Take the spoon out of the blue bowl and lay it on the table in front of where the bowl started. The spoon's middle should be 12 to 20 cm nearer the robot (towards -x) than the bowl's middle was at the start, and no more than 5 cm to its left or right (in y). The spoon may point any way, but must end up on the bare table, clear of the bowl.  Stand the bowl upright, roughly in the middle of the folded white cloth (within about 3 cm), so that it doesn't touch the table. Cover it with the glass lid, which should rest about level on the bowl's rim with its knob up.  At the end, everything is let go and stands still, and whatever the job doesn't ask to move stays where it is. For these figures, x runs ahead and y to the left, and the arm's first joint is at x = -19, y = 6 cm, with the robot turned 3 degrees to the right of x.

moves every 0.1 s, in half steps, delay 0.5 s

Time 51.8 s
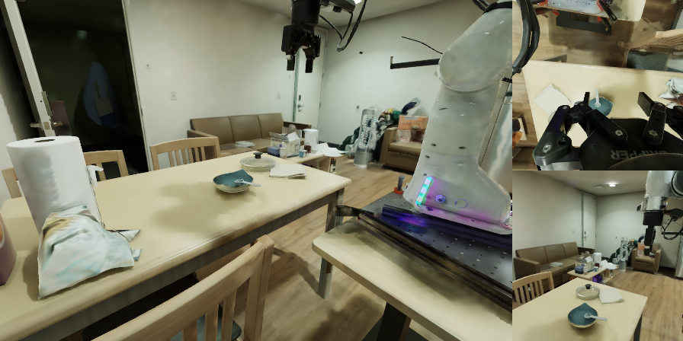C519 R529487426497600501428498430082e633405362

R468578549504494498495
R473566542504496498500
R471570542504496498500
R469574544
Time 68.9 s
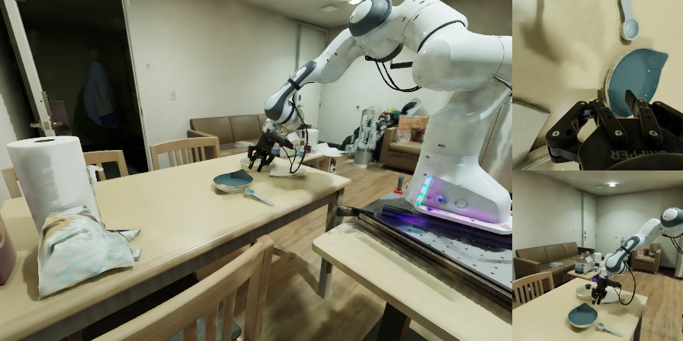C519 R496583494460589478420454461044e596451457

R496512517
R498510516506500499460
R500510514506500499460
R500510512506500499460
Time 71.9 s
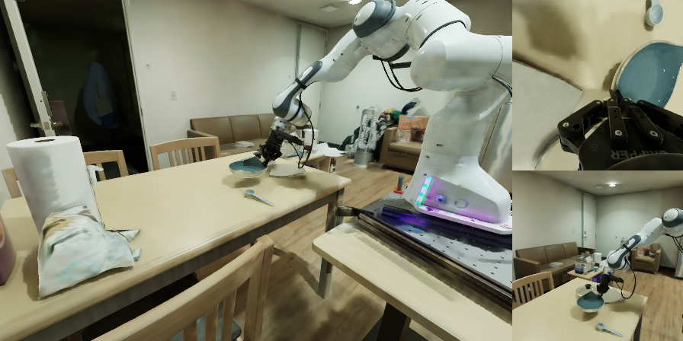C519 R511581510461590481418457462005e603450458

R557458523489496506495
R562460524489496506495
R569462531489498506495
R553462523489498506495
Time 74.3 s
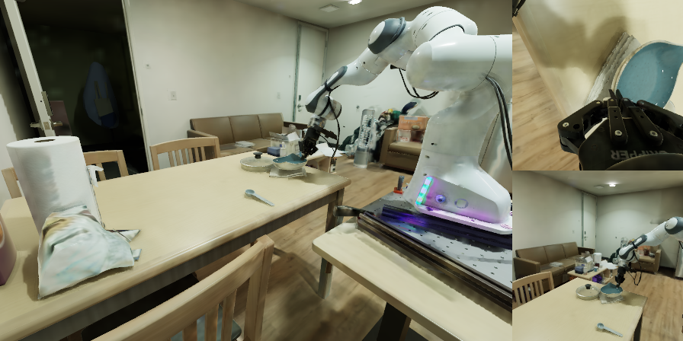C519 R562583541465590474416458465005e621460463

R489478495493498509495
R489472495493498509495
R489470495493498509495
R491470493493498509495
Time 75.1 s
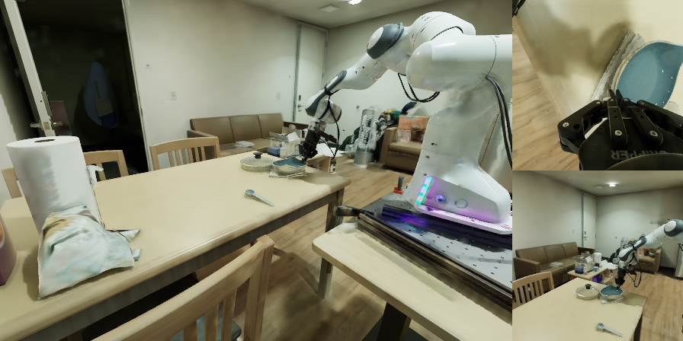C519 R562587541464590474417456465005e621463464

R495488495
R499492494
R501494496
R503496496
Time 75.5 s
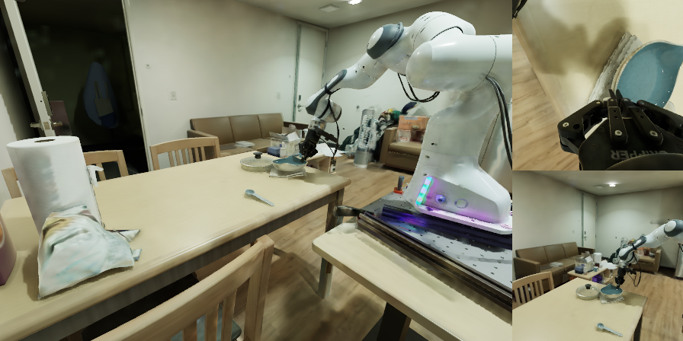C519 R561585541462588471418454466005e621463464

R503496496
R503498496
R503500494
R501500494
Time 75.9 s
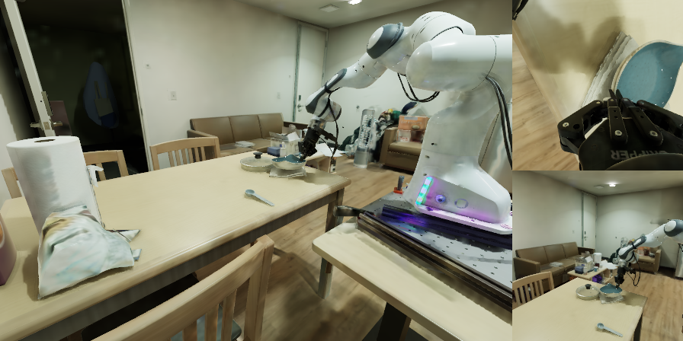C519 R560584541461587471419452466005e621463464

R501500494
hold
hold
hold
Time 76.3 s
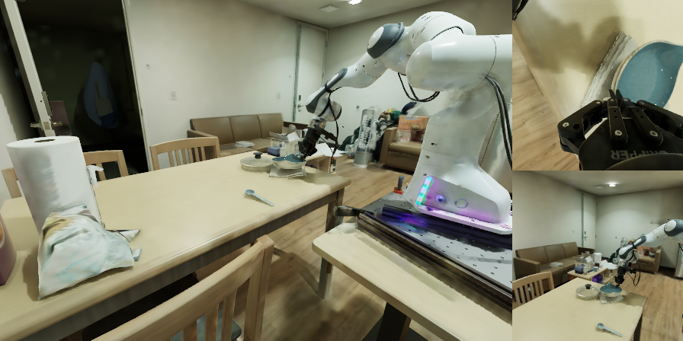C519 R561583541461587471419452466005e621463464

hold
hold
R499502504
R499502504
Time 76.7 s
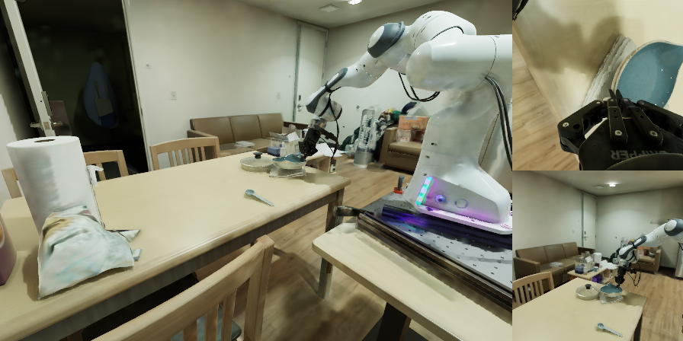C519 R561583540461587470419452466005e622462464

R499510506502500498495
R499518508501500496495
R499522510503500494495
R499528510503500492495
R499528510503500492495
R501530510503500492495
R502528512501500494495
R504526512501500494495
R504524514501500494495
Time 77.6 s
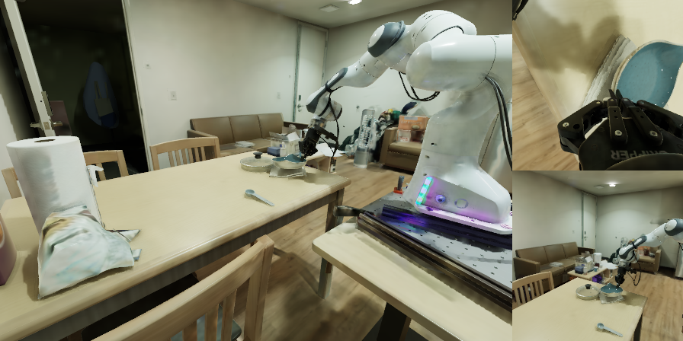C519 R561583540461587470419452466005e622462464

R504524514501500494495
R504522514503500494495
R504522514503500494495
R502520514501500494535
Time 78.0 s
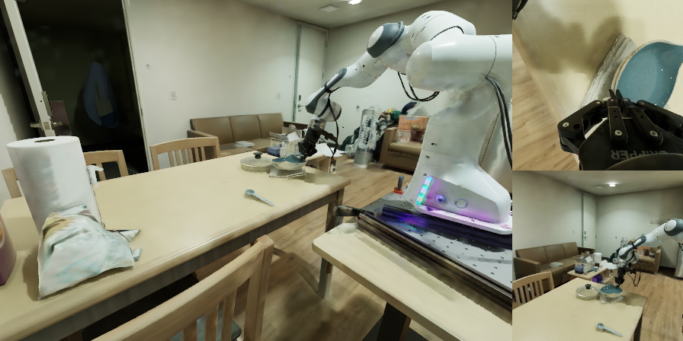C519 R560584540461587470419453466005e621462464

R500516512501500496535
R499510510501500496533
R504510503499500496525
R508510499499500496516
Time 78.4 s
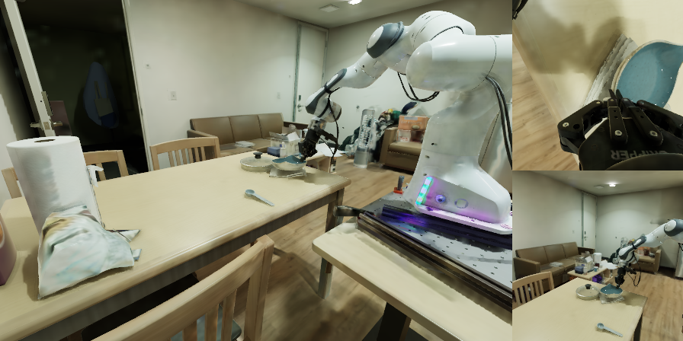C519 R561585540462588471419453466005e621462464

R507508495498500498507
R505504495
R501500496
R501496496
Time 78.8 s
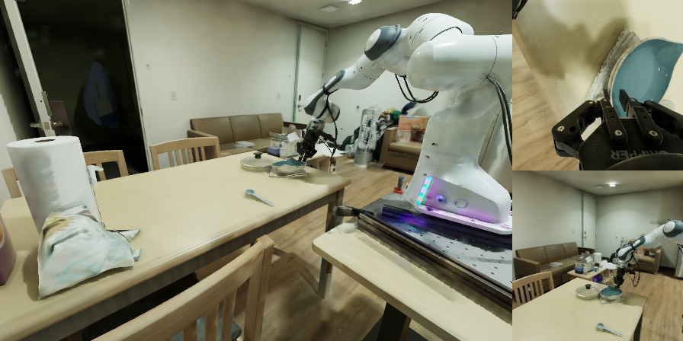C519 R560586542463589472418455465032e619464464

R500496498
R500496498
hold
hold
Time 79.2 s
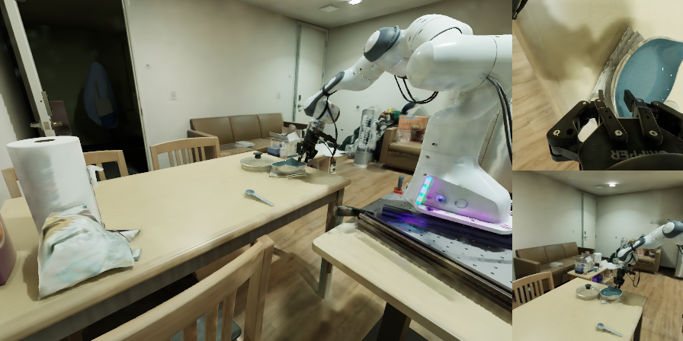C519 R561588542464589472417456466039e619465465

R509468507
R518440518
R485414524516502496500
R447396527529506492500
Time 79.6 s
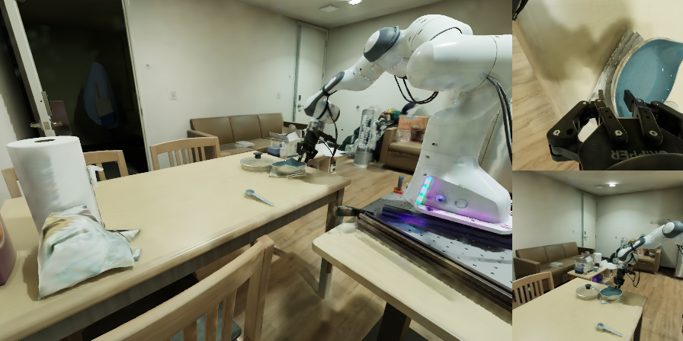C519 R561587542464589471417456466039e619465465

R417410515537506489500
R403432498537506487500
R405454486535506487500
R441476483527504490500
R452488488527506490516
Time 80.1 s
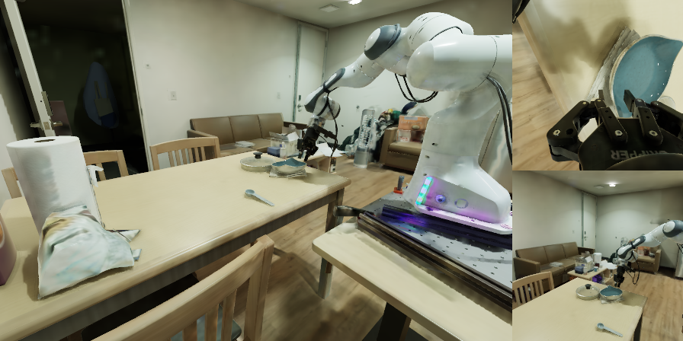C519 R560579547464590476417458465039e617461463

R455492496529506488516
R443490499531508488513
R449490496525506491505
R443490497527506490513
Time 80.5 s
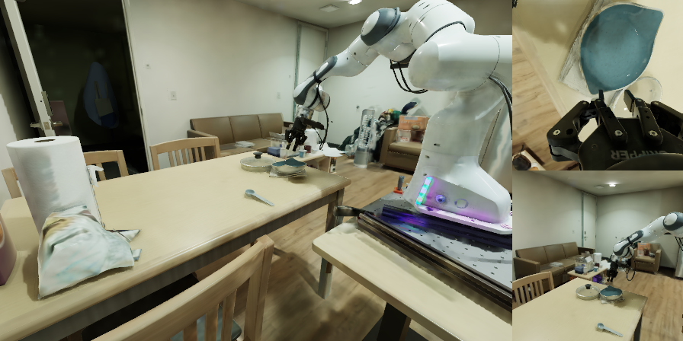C519 R542570549468594493414468460039e610452460

R442492501529506490513
R434494504531508490513
R448494501525506493506
R446494501525506493513
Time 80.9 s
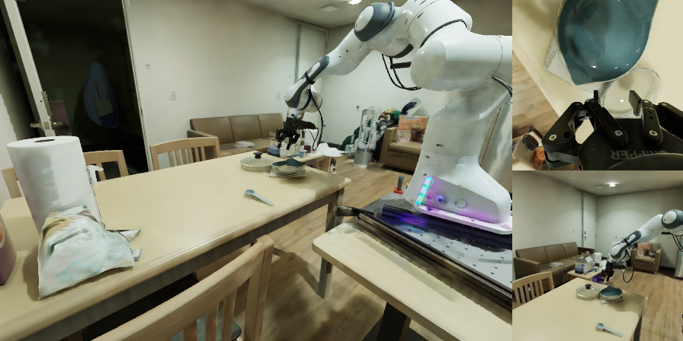C519 R531569550472596506412477459055e602450458

R451492508523506493513
R455492514523506493510
R458494516522506495500
R464498515520504497500
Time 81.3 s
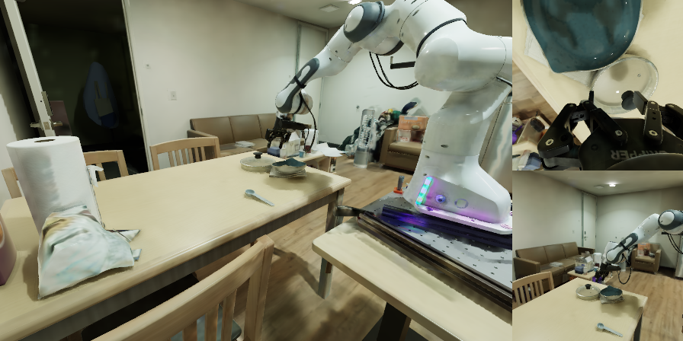C519 R520569551476595519410486459069e592449455

R480504515514504498500
R486508516512502500505
R490510517510502501505
R490512517510502501505
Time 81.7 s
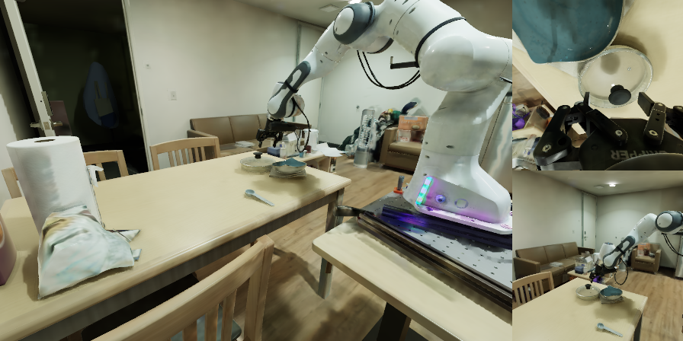C519 R511568551481594529409494459082e583450451

R488512516510502501500
R486512514510502501500
R486512514510502501500
R488512514510502501500
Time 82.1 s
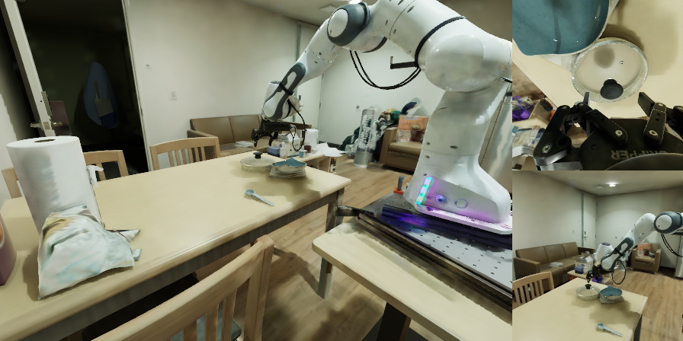C519 R506567551482592534408497460087e578451449

R496512513508502501500
R502512512
R506510511
R508510513
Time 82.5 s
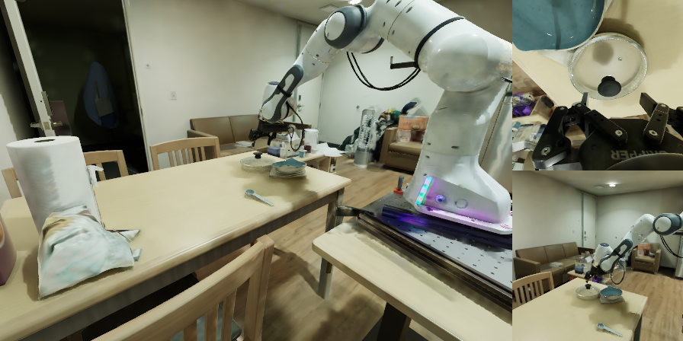C519 R504567552483591537408499460087e576452448

R507510511
R507510509
R505508505
R500504502
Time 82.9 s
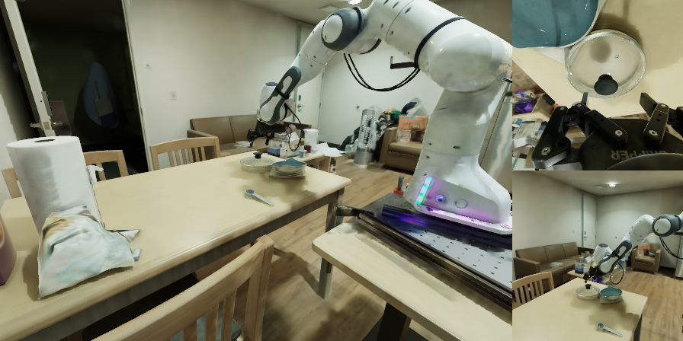C519 R502567552484591539408500461087e573453447

hold
hold
hold
hold
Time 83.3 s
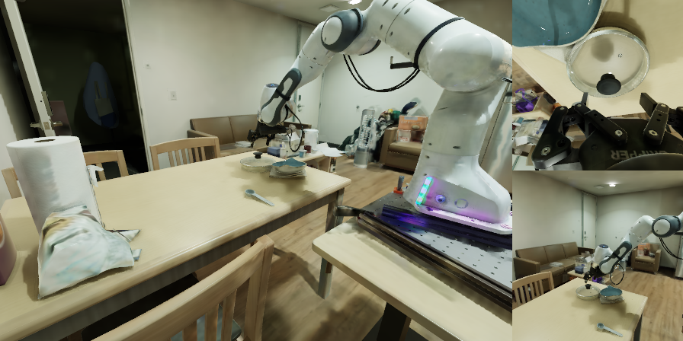C519 R503568553483590541408501461087e573454447

hold
hold
R499520506
R494538515
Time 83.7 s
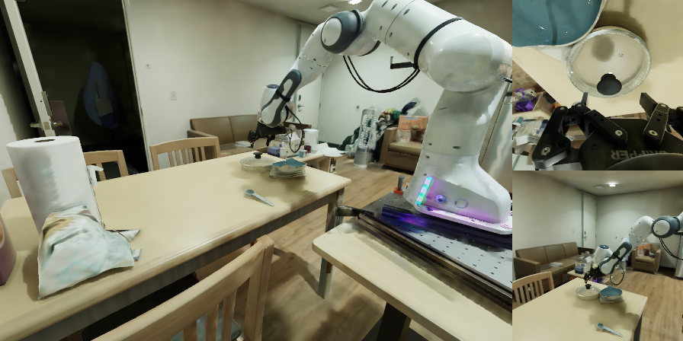C519 R503568553483590541408500461087e573455447

R491556525
R488570532
R488568534
R488560534
R491540527
R493524521
R496510515
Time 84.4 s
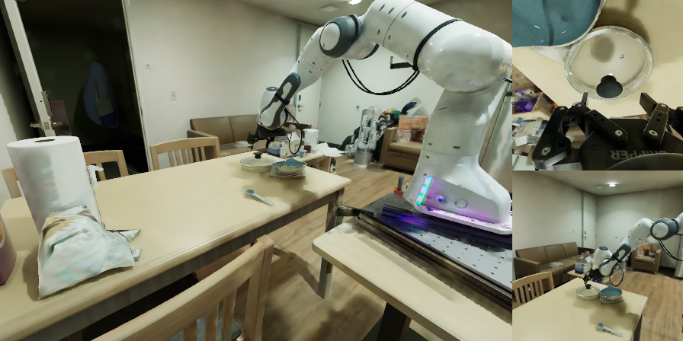C519 R502574555483590541408501461087e572460449

R497504510
R499502506496500499460
R501502504496500499460
R502504502496500499460
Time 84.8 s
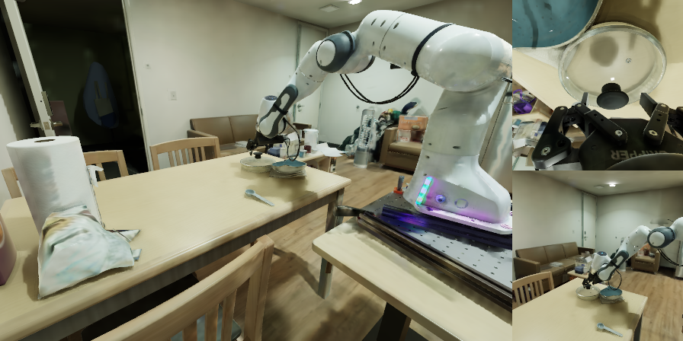C519 R501581558483589542408501461087e572468450

R502504500496500501460
R502504500496498501460
R500502498496498501460
R500504498496500501460
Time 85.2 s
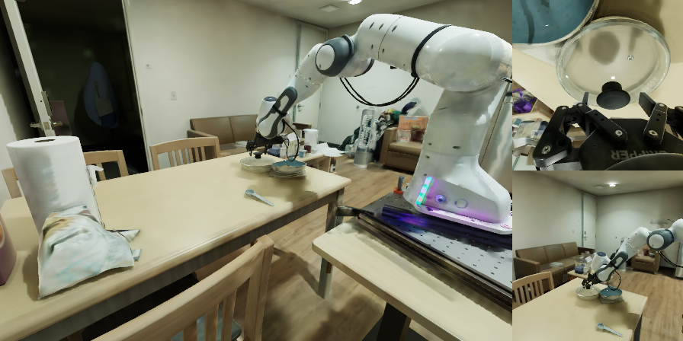C519 R500581559483589542408501462080e572470451

R498504498498500502460
R498504498498500502460
R498504496
R498504496
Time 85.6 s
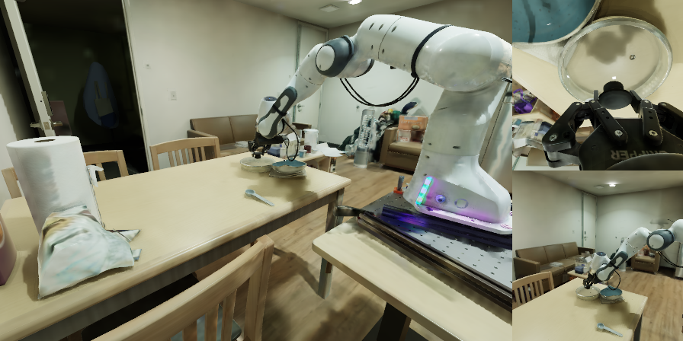C519 R501581560484589542408501461055e572471451

R498504496
R498504496
R490476501
R483446506
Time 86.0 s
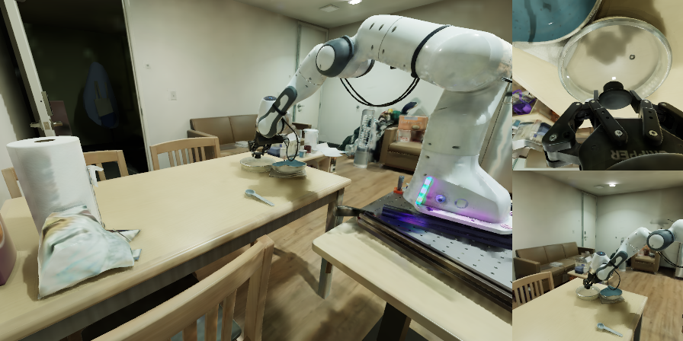C519 R501581560484590541408501461055e572471451

R481400509
R483356512
R510328503
R520354497
R546358478499500494490
R571402457495500495490
